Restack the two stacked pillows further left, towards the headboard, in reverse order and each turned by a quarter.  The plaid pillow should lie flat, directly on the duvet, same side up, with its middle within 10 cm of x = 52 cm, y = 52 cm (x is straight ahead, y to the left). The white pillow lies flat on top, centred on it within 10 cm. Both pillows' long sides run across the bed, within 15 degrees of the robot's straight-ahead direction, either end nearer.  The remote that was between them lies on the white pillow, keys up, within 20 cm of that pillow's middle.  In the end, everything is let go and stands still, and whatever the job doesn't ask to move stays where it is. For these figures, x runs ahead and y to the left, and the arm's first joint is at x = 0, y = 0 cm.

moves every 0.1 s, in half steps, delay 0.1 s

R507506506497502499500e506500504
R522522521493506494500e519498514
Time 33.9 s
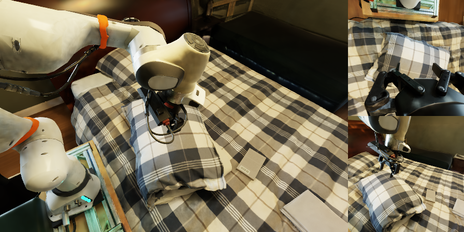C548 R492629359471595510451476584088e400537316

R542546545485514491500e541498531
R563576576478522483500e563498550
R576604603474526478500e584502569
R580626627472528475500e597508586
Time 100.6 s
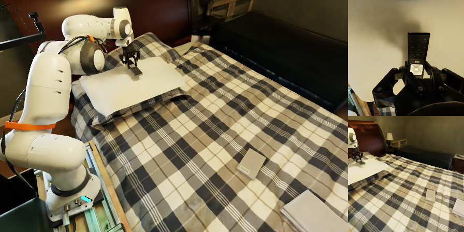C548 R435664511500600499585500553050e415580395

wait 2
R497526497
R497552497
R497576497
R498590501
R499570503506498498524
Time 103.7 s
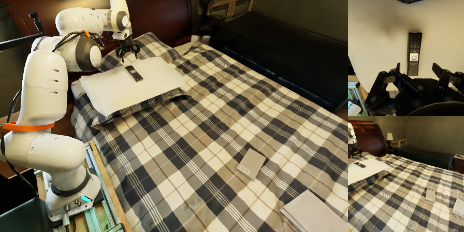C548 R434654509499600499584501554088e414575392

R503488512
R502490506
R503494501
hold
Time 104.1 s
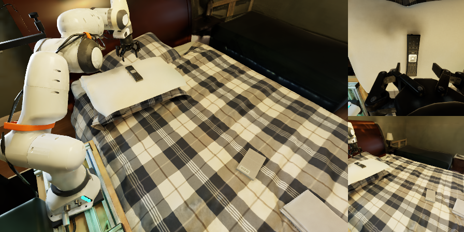C548 R434652511500600500584500554088e414577393

hold
hold
hold
hold
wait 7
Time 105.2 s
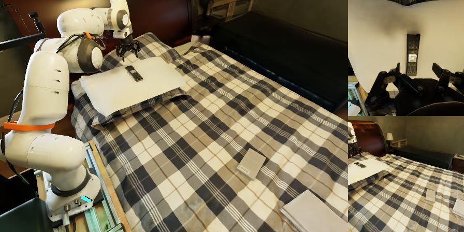C548 R434653511500600500584500554088e414577393

hold
hold
hold
hold
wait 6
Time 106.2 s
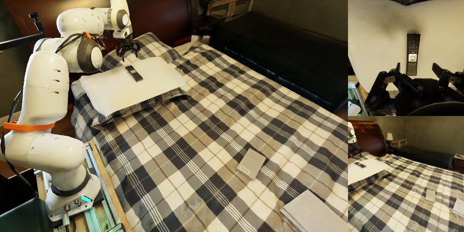C548 R434652510500600500584500554088e414577393

hold
hold
hold
hold
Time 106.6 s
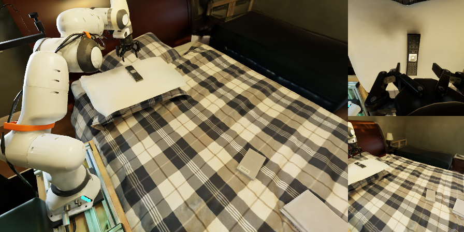C548 R434652510500600500584500554088e414576393

done
